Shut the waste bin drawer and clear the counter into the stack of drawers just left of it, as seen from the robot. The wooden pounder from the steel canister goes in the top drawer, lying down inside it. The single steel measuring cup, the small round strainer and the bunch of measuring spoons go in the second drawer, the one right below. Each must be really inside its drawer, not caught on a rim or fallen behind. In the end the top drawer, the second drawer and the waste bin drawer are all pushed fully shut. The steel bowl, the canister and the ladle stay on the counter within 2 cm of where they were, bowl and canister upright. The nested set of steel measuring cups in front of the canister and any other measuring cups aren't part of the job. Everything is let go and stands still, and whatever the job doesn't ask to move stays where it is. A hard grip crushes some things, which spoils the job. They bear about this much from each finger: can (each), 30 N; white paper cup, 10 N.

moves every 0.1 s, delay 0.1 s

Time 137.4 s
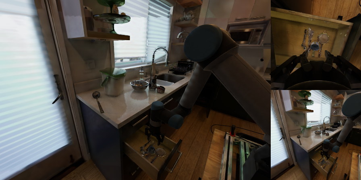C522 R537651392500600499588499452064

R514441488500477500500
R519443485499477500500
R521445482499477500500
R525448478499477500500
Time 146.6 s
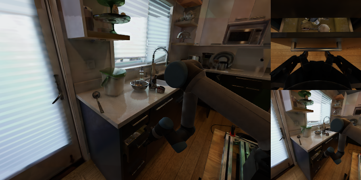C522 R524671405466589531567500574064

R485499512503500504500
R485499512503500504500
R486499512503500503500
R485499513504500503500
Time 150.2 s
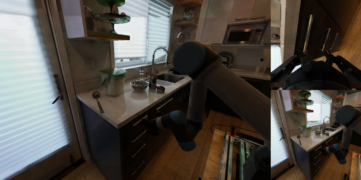C522 R515630398444567548562573471064

R484478510491517513500
R488485508495511509500
R494492504498504504500
R498497500
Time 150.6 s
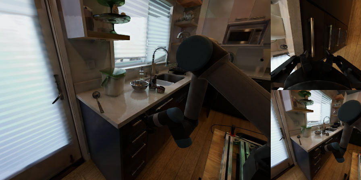C522 R511625400444564552547576456064

R498498500
R498497500
R498497500
R499498500
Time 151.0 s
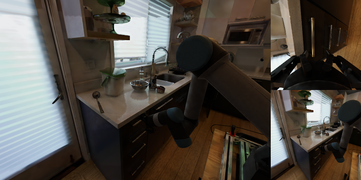C522 R511624400443565551548576457064

hold
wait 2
R497504503
R494509505501500501500
R492514507
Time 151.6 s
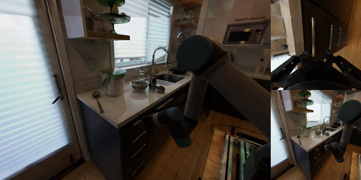C522 R510625401443564552547577457064

R493515506501500501500
R493515507501500501500
R493515506
R496512504501500501500
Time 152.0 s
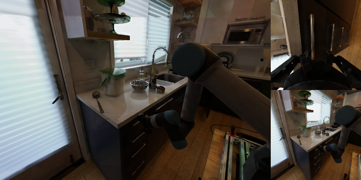C522 R507629404442562553546578458064

R497510502
R497510503
R498509502
R501508500
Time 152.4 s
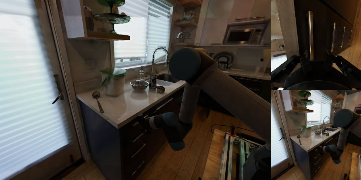C522 R506632405441561553545579459064

R503506497
R504505497
R505504496
R506504495
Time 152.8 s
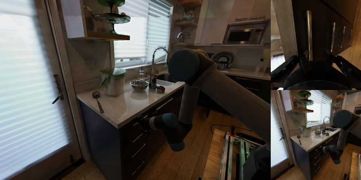C522 R506632404441561553545579459064

R506504495
R507504494
R508504493
R509504492
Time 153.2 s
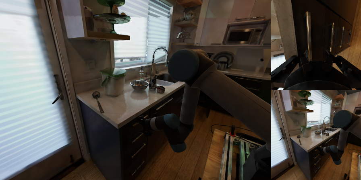C522 R508632403441561553545579459064

R512504490498501498500
R514504488497501497500
R515504487497501495500
R515504487497501495500
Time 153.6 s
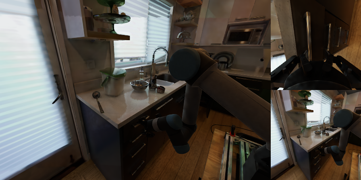C522 R511632400443563553547578457064

R515504487497501495500
R516504487497501495500
R515504487497501495500
R515504487497502495500
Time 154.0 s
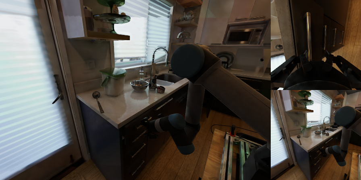C522 R516632396447567552550574455064

R515504486497502495500
R516504486497501495500
R516505486497501495500
R515505486497501495500
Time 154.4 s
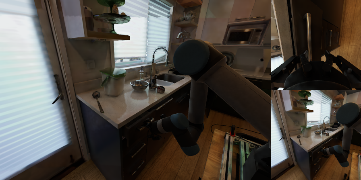C522 R520632392451571551553571453064

R515504486497502495500
R516504486497501495500
R516504486497501495500
R515504486497501495500
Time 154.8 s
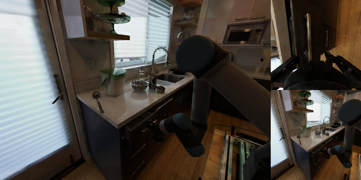C522 R525632388455574550555567450064

R515504486497502494500
R516504486498502494500
R516504486498502495500
R516504486498501495500
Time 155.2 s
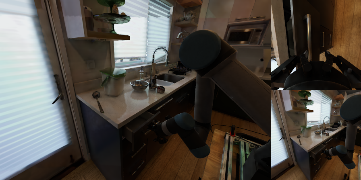C522 R529632384460577550558563448064

R515504486497501495500
R515504486497501495500
R515503486498502495500
R516503485498502495500
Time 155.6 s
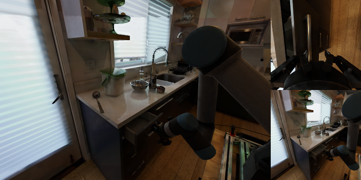C522 R534632380465580549560559446064

R516503485498501495500
R515503486498501495500
R515503486498501495500
R515503486498502495500
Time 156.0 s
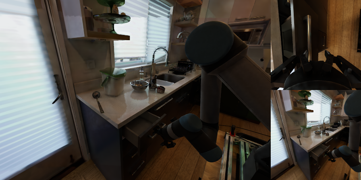C522 R538632376470582548562555444064

R515502486498501495500
R515502486499501495500
R515502486499501495500
R515502486499502495500
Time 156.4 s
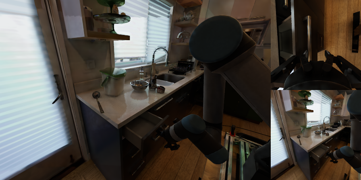C522 R543632371475584548563552443064

R515502486499501495500
R515502486499501496500
R515501486499501496500
R515501487499502496500
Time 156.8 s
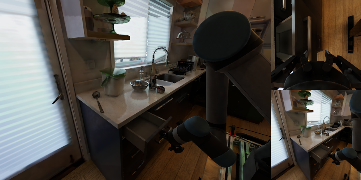C522 R548632367480585548565548441064

R515501487499501495500
R514502487499501495500
R514501487499501495500
R515501487500501496500
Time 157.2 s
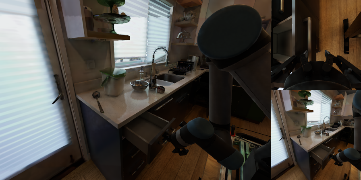C522 R552632363485587548566545440064

R515501486500501496500
R515501486500501496500
R515501487499502496500
R515501487500501496500
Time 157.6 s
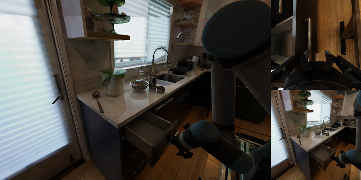C522 R557631359489587548567542439064

R515501487500501496500
R515501487500501496500
R515501487500502496500
R515501487500501496500
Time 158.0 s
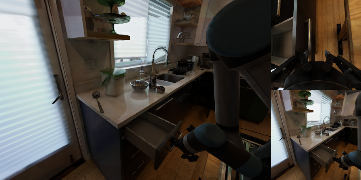C522 R561631355494587549568540438064

R515501487500501495500
R515501487500501496500
R515501487501501496500
R515501487501501497500
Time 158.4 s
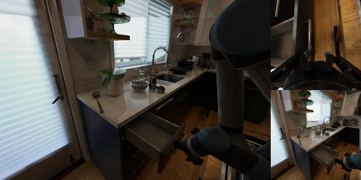C522 R566631351498587550569537437064

R515501487501501496500
R515501487501501496500
R515501487501501496500
R515501487501501496500
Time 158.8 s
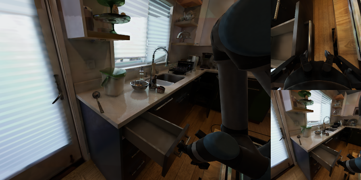C522 R570631347502586551569536437064

R515501487501501496500
R512501491
R508501494
R505486497
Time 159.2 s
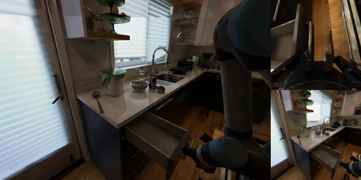C522 R574631344505585553570535437064

R505471496
R502450499506495498500
R500442502512490496500
R494436508517485495500
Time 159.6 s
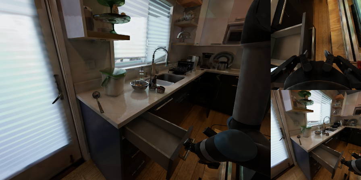C522 R574616344504581558574537443064

R490437512517485495500
R482441518517485495500
R477444522517485495500
R469451528517485494500
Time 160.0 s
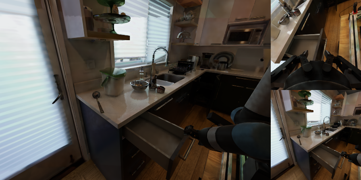C522 R568594350495567574584542467064

R466455532517485495500
R476474522511491496500
R491490510504496498500
hold
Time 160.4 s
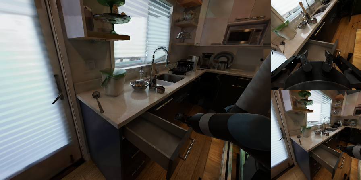C522 R559583358488555582590542485064

hold
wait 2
R497501503
R486503510498499501500
R471504522496498501500
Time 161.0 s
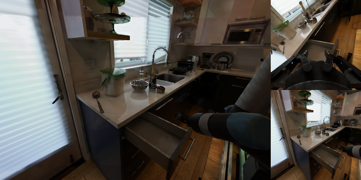C522 R558583359487556582589542485064

R455506537495497502500
R444505554495495503500
R436503572495493504500
R434498591497491505500
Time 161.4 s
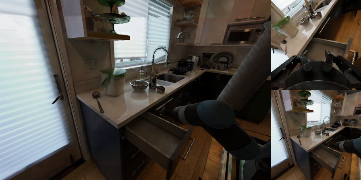C522 R539584376480561577589545487064

R436493609500489506500
R445486626504488506500
R459479640509486505500
R477472649514486504500
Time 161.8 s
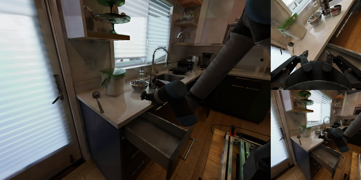C522 R517579419465556575586551502064

R498467653519486502500
R506478598513491501500
R519477594515492498500
R533472601519491497500
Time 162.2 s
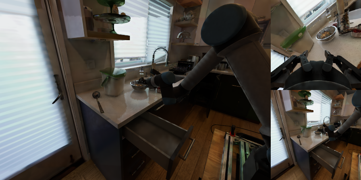C522 R516570460453541578583551523064

R555461632527490494500
R566465614527491492500
R570469595525493491500
R569474576523495490500
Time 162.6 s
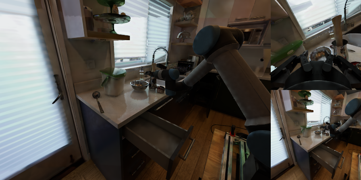C522 R537556504446517582582532547064

R561481558519496491500
R549487540515498492500
R531494523509498495500
R514498510504499498500
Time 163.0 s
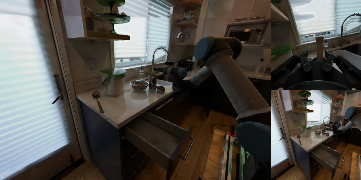C522 R556550521444506583583513555064

R503501503
R500502501
R501502500
R501502500
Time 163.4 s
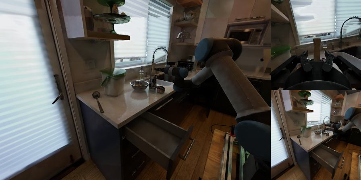C522 R557550522443505582582513556064

R500502500
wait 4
R495501509
R485501528
R475501543
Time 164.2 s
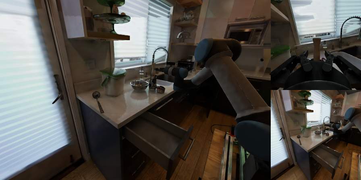C522 R555550526443505582582513556064

R475501539
R485501520
R495501505
hold
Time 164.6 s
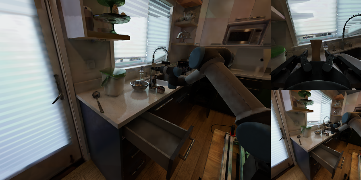C522 R549550535443505582582512556064

hold
hold
R499500499500500500460
R499500500500500500460
R500500500500500500460
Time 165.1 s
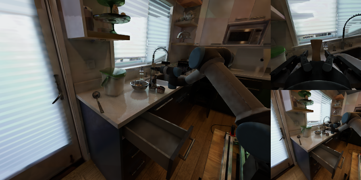C522 R549550535443505582582513556048

R500500500500500500460
R500500500500500500468
R500500500500500500469
R500500500500500500469
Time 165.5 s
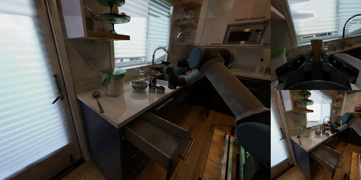C522 R549550535443505582582512556031

R500500500500500500469
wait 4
R500490501
R500480501
R500465502
R500455502
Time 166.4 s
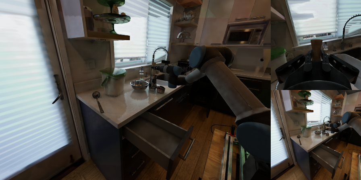C522 R548546536443506582582513556031

R500443504
R500437505
R501432509
R501432512
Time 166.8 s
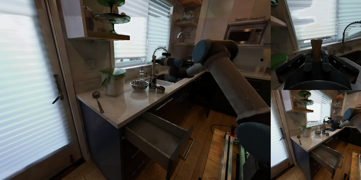C522 R548527538443506582582513556031

R501434513
R501437512
R500438496
R499438481
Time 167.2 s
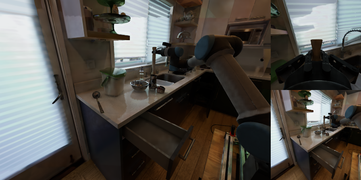C522 R548506542443506582582513556031

R496444461494501496490
R494451453487501491490
R496470465488501492490
R499484485496500497490
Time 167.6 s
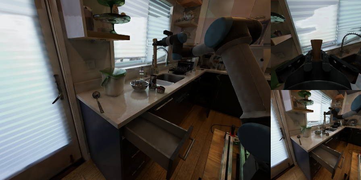C522 R546490527445521581584513553031

R500495499
R500496499
R501497500
R501497500
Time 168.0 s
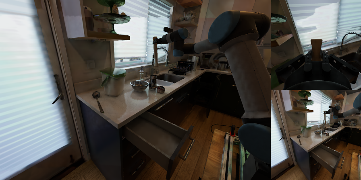C522 R546489527445520581584513553031

R500497500
R501497500
R501498500
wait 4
R495508496497500499490
R481531486491500499490
R462566468481500497490
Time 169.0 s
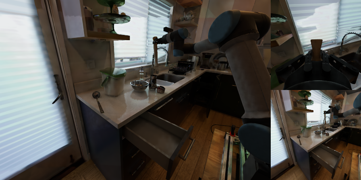C522 R545492526445523580584514553031

R446601445472500494490
R439628417464500490490
R460588438476500492490
R464597419474500489490
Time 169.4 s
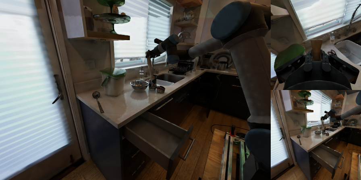C522 R526531502450556565586524545031

R471611394471499484490
R475599403474499486490
R489591395477498483490
R502593379476498480490
